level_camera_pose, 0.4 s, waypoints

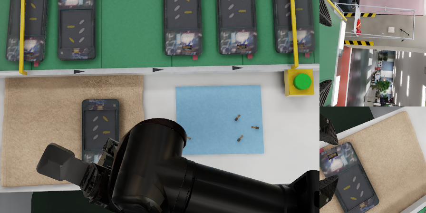R -150 781 -34, -32 94 15, 42 0 91, 61. L -566 675 144, -11 4 99, 99 -8 11, 95. Camera 840, -2 99 12, 100 3 0
R462695241468594515542500591061 L359669286489504599599492511095

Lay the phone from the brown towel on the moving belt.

R462696243475594523569500573080
